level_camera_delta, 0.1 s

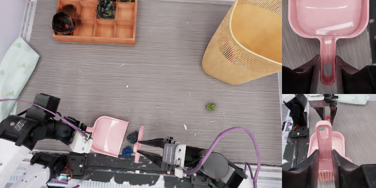R -1 552 -58, -99 2 16, 16 -1 99, 22. L -214 674 -9, 56 82 -10, -29 8 -95, 25. Camera 751, 0 98 18, 100 0 0

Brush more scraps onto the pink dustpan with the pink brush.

R502507494500498501478 L499509485492502501475
